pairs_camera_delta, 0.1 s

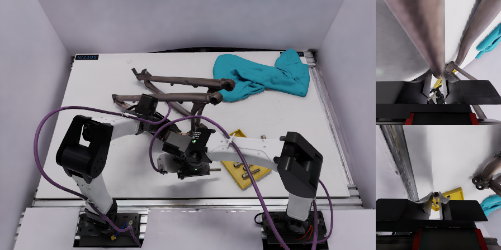R 45 155 924, -8 43 90, -13 -90 42, 17. L -49 31 1056, 46 13 88, 50 -85 -14, 28. Camera 953, -2 -51 -86

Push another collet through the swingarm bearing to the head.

R: position x=-18 y=-14 z=+3 rotation rx=+4.4 ry=-6.8 rz=-14.7 grip=-17 | L: position x=-2 y=-5 z=+1 rotation rx=+0.2 ry=-0.3 rz=-0.2 grip=-28
